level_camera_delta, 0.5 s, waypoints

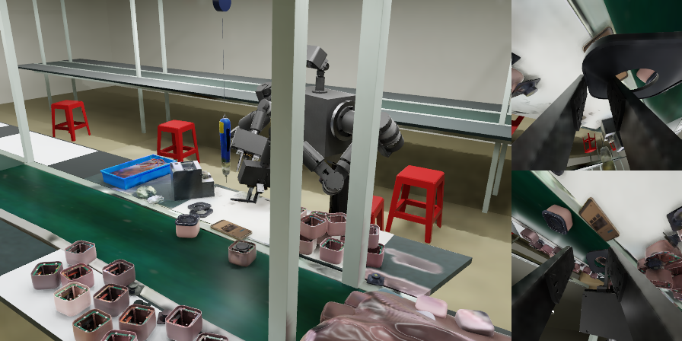R -52 634 1743, -28 77 -57, 94 34 1, 36. L -15 706 1608, -30 94 18, -93 -24 -28, 21. Camera 853, 0 34 94, 100 0 0

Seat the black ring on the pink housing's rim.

R500500500500500500499 L489518377537445499483
